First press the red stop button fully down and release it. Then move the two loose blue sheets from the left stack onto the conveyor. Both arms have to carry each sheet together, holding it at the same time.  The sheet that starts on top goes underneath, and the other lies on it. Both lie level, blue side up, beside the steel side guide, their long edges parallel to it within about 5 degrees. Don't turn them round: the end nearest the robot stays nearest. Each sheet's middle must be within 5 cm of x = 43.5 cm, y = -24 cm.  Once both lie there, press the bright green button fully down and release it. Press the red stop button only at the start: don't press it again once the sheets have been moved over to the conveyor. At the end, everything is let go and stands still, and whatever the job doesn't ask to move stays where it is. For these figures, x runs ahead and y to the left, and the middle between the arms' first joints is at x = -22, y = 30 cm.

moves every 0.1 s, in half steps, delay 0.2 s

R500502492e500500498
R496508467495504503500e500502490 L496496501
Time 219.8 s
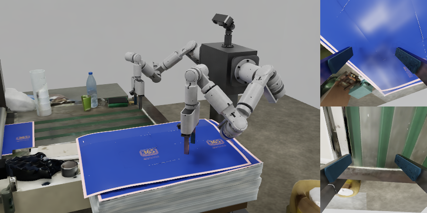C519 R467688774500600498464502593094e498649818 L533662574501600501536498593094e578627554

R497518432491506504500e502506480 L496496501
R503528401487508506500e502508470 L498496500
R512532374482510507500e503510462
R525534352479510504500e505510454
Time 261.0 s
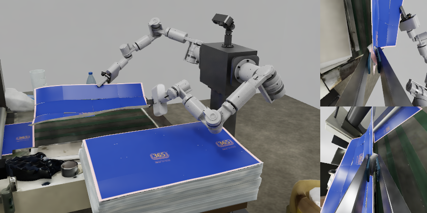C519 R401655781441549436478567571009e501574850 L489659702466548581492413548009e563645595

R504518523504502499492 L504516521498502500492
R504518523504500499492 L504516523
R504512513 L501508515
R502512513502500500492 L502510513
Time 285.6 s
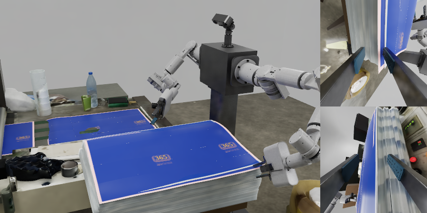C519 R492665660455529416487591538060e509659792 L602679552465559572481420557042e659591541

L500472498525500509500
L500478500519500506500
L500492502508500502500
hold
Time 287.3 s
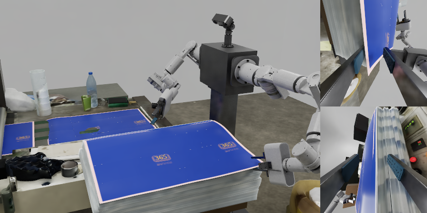C519 R492665660455529416487591538060e509659792 L600673558462544582486410542039e655595539

L500478500
L500490502
L499496504
L499498506
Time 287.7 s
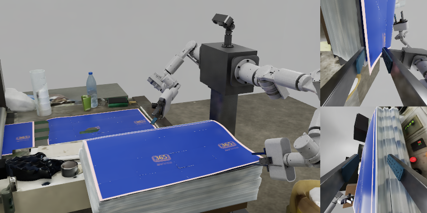C519 R492665660455529416487591538060e509659792 L600668558462543582487410542034e657593540

L499498504
L497498504
hold
L500500502500500500466
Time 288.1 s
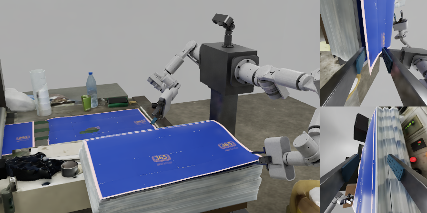C519 R492665660455529416487591538060e509659792 L600667559462543582487410542034e658592540

L500498500500500498466
L500498500500500500477
L502500500500500500491
L500500500500500500492
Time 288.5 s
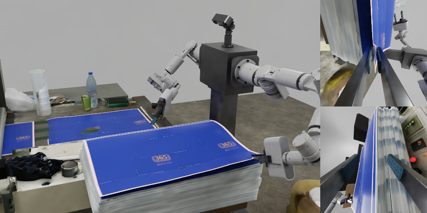C519 R492665660455529416487591538060e509659792 L600667559462544582486410542010e658592541

L500500500500500500492
L500500500500500500492
L496504511508498502492
L494508521513496505492
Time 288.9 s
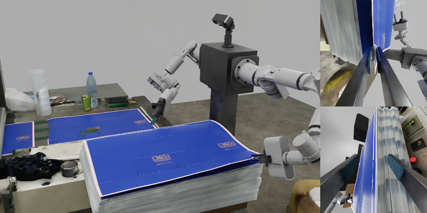C519 R492665660455529416487591538060e509659792 L600667559462544582486410542009e658592540

L495508517511498504492
L493504517504496501492
L491502525
L491500525502496500492
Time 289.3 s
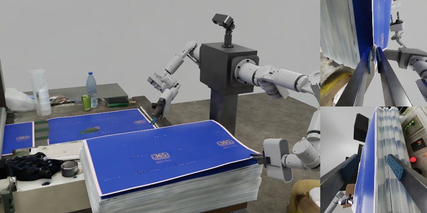C519 R492665660455529416487591538060e509659792 L599668563460537584488407535009e657593540

L491500523502494500492
L493500517
L493500513500496500492
L493500515
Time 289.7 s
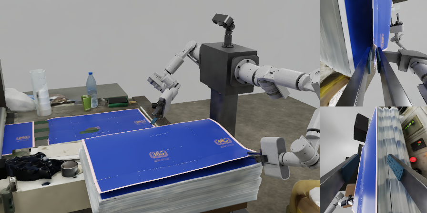C519 R492665660455529416487591538060e509659792 L597668567457536583486407534009e659591541

L493500515502496500492
L495500513
L496500511
L496500511500498502492
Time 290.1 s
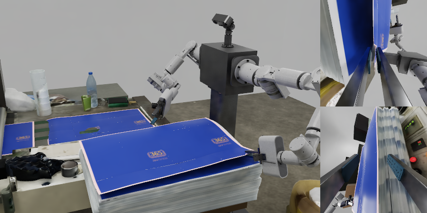C519 R492665660455529416487591538060e509659792 L595668571455536582486407533009e660590542

L496500509
L497500507500498500492
L497500507
L499490506496498497492
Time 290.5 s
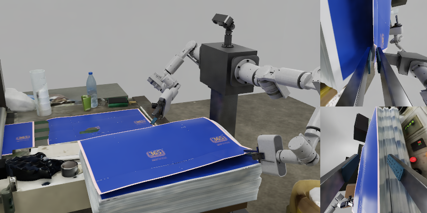C519 R492665660455529416487591538060e509659792 L595668573454535581486407533009e662589542

L499478506493498497492
L497476504490500498492
L498488502
L500498500
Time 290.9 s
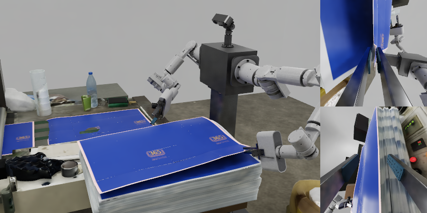C519 R492665660455529416487591538060e509659792 L594665575454539580484408536009e665586544

hold
hold
hold
R501510494494498499484
R505520487489496496484
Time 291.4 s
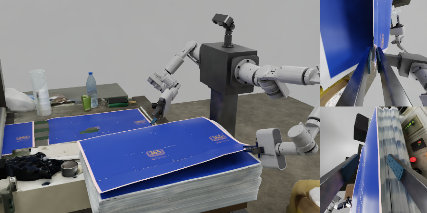C519 R492665660455529416487591538060e509660792 L594664575454540579483409537009e667585545

R506522489489496496492
R507522487489494496500
R505524485487494495500
R505522487487496495500
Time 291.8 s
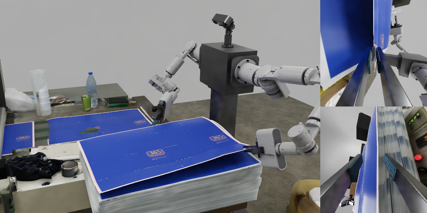C519 R493668658458523412488594531045e512663794 L594664575454540579483409537009e667585545

R507514483494498497500
R510506478e502500480
R511500476
R508500479
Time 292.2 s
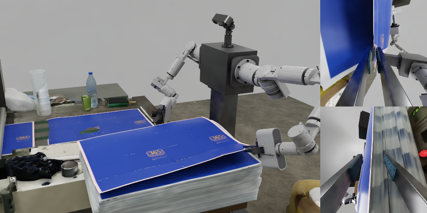C519 R493672655460519410491596525044e516666795 L594664575454540579483409537009e667585545

R507500483
R506490489
R503482493
R501476496500500500487
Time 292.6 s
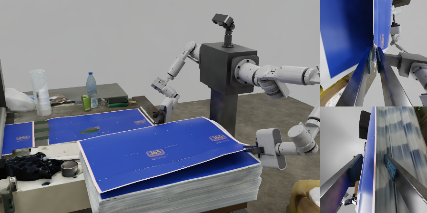C519 R495672651460519410491597524044e516665791 L594664575454540579483409537009e667585545

R500472498500500500487
R500472498500500500494
R503484496
R503494494
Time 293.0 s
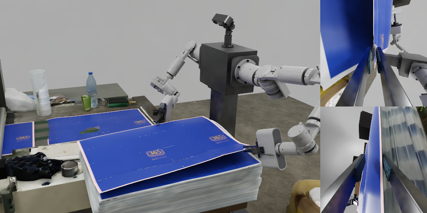C519 R495667650460519410491596525033e515664789 L594664575454540579483409537009e667585545

R503500496
R503500496
R501500496
R501498494
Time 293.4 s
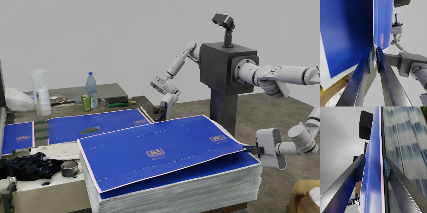C519 R496666649460519410491597524033e514663788 L594664575454540579483409537009e667585545

R503500494
R503500496
R501498496
hold
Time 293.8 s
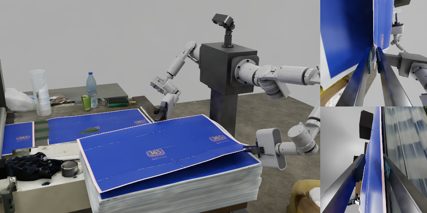C519 R496665648461519410491597524033e515663787 L594664575454540579483409537009e667585545

R500498498500500500467
R500498500500500500467
R502500500500500500478
R500500500500500500491e492494500
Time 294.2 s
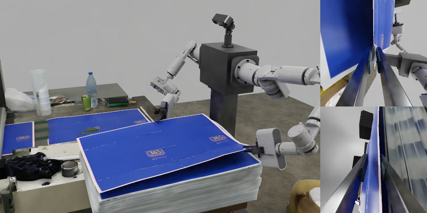C519 R496665648460519410491597524016e515663786 L594664575454540579483409537009e667585545

R500500500500500500492e492492500
R500498500500500502492
hold
hold
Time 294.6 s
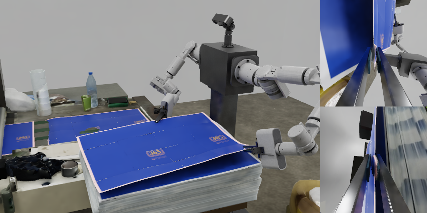C519 R496665648460519410491597524009e514662786 L594664575454540579483409537009e667585545

hold
R500490500 L500488500
R500476500 L498480502
R498474500502500502492 L498478502502500502492
R498470500 L498476502
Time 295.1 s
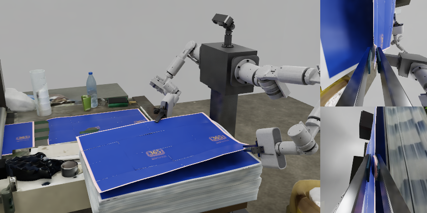C519 R496665648460519410490596525009e513662786 L594664575454540579483409537009e667585546

R498470500499500504492 L498476502
R498470500 L498476502500500502492
R498472500502500502492 L498476502
R498472498e480476490 L500476502500500502492
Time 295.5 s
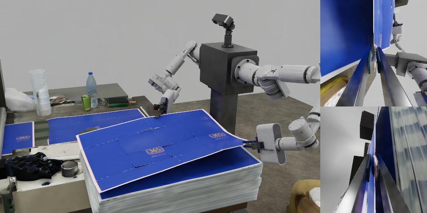C519 R496658648460519410489596525009e510659785 L593658575453539579485408537009e669583547

R498472500502500502492 L497478504
R494470501 L493478503502500502492
R493472503499500504492 L491476504
R493472503 L491476504500500502492
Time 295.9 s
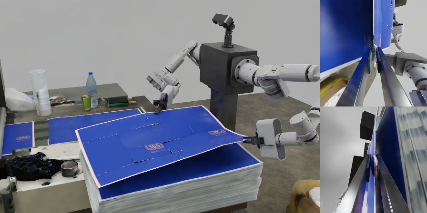C519 R495652648460519411488596526009e507655783 L593653576453539579486408537009e671582549

R494472501 L491478504499500504492
R489474504502500502492e476470497 L489480506
R484478507e473468503 L484480507
R482478507 L482482507502500502492
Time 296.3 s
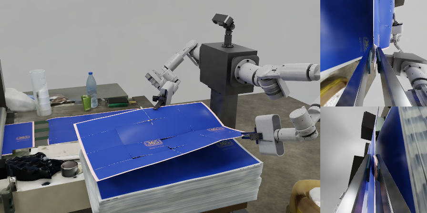C519 R494646648459518410486595526009e504651782 L591649577452538579488408536009e672581550

R480482508502502502492 L480486508e491494496
R478486510 L476488510e489494494
R478488510 L476490510
R476488510 L476490510
